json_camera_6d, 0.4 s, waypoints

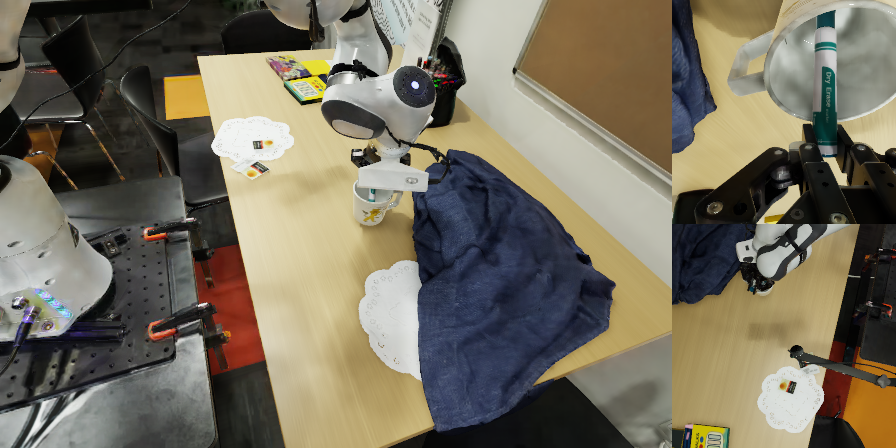R 93 -128 885, -7 23 97, -100 -6 -6, 20. Camera 650, 8 -69 -72
{"arm": {"position": [0.093, -0.128, 0.885], "rotation": [-0.048, 0.972, -0.231, -0.997, -0.062, -0.055], "gripper": 0.020}}

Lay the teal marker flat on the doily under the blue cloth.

{"arm": {"position": [0.101, -0.203, 0.817], "rotation": [-0.039, 0.921, -0.389, -0.996, -0.065, -0.055], "gripper": 0.000}}
